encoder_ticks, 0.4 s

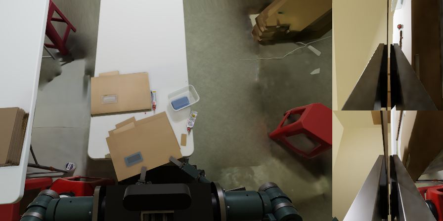R joints -140 85 74 -105 120 46 -52, 211 -63 68, 60 80 0, 0 0 -100, 2. L joints -41 -86 149 -87 148 68 -30, 162 89 68, 99 -17 0, 0 0 -100, 2. Camera 61 -16 1291, 33 -2 -94, -3 -100 1
450,3015,2887,856,3416,2573,1455,2,1587,1069,3747,1063,3729,2822,1706,2

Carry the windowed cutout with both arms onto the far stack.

433,3003,2878,806,3400,2547,1483,0,1606,1080,3760,1013,3730,2801,1741,0
